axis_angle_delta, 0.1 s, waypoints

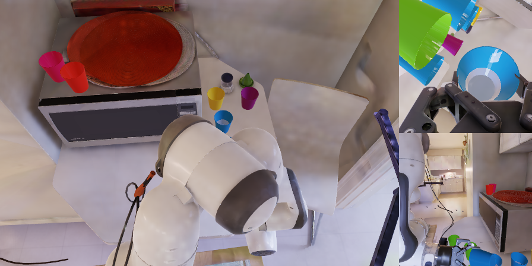R 401 -307 163, 98 -11 -15, 19 51 84, 75. Camera -96 -73 1093, 54 -7 -84, -13 -99 0

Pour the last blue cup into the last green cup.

position: -0.3 0.0 0.2; rotation: -0.93 -0.19 -0.31 1.1; gripper: 3.6
